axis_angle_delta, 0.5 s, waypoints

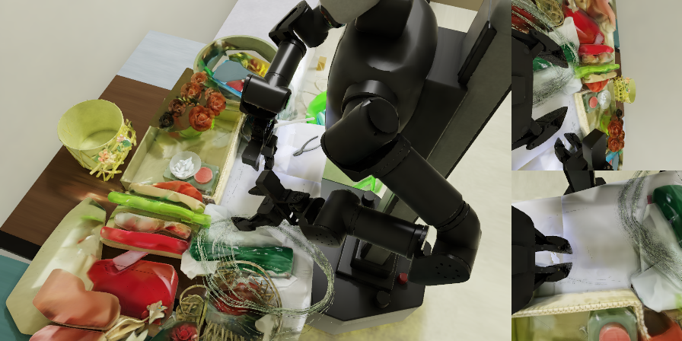R 270 17 43, 0 8 -100, 100 -1 0, 21. L 263 233 173, 80 -11 -59, -15 -99 -1, 92. Camera 14 756 1264, 19 -50 -84, -94 -35 0

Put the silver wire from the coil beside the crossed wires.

right position: -12.5 -2.5 -0.8; rotation: 0.63 0.03 0.78 13.6; gripper: 2.2
